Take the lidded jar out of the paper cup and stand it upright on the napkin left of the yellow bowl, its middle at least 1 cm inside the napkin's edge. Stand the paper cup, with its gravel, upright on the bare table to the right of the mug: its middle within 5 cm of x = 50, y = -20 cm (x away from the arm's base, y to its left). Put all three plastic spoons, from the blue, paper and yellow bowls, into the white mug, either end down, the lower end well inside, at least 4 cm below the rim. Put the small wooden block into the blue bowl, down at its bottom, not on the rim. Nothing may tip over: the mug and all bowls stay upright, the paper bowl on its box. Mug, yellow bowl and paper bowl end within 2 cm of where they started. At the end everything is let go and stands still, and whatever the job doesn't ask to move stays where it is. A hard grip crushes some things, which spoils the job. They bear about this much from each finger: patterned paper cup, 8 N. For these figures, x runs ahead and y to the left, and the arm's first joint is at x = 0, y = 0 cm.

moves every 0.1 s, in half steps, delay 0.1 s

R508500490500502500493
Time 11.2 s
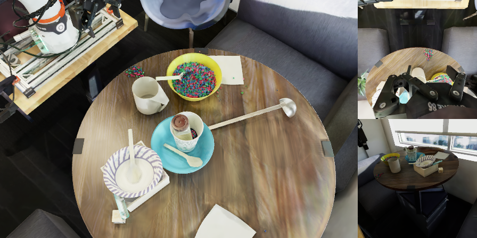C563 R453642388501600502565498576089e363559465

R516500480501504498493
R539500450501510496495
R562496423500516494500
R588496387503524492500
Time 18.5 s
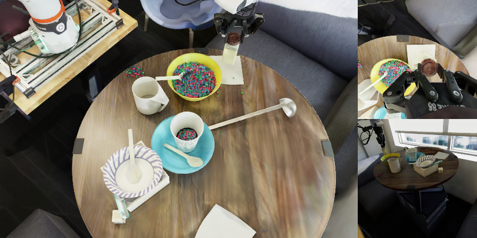C563 R544667400500600503600500500045e431572432

R502492482493504502490
R502488482493504502490
R502488484495504502490
R502488484495504502490
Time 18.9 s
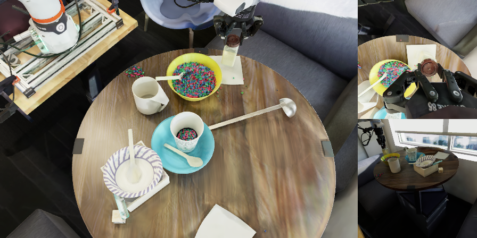C563 R544668400500600502600500499045e432573432

R503488486
R502490488
R501492492
R497496497
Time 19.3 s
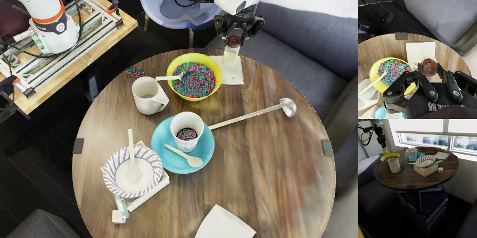C563 R545667398501600500600499498045e432573432

hold
hold
R499504502
R502504501
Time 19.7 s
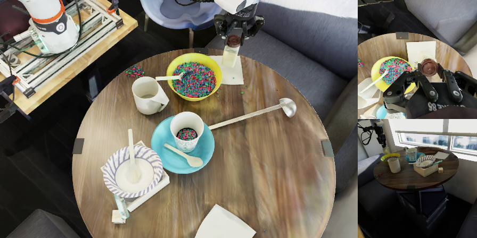C563 R544666398500600500600500497045e432573432

R504504501
R504502501
hold
hold
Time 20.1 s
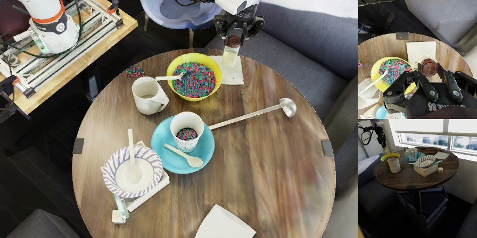C563 R545667398499600500600501498045e432573432

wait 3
R498510499
R497518501
R497534501
R497546501
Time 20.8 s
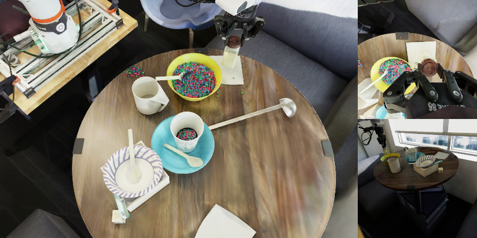C563 R545668398499600500600501498045e433574431

R499546502
R502542501
R502528501
R503518499498500493490
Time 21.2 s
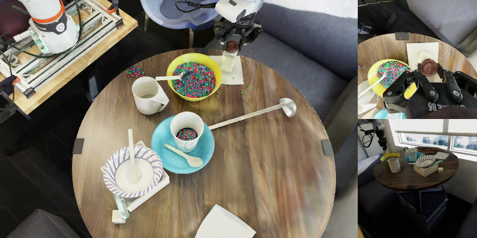C563 R544674398497600501600503498045e434575431

R503510499498500493526
R500506500498500493526
R500506500498500495526
R497508501498500495518
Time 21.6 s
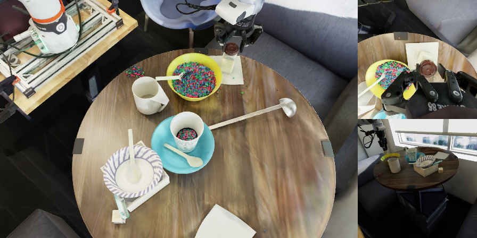C563 R545674398498600501600502498062e435575431

R497508501498500495509
R495508502
R491504501
R491498501
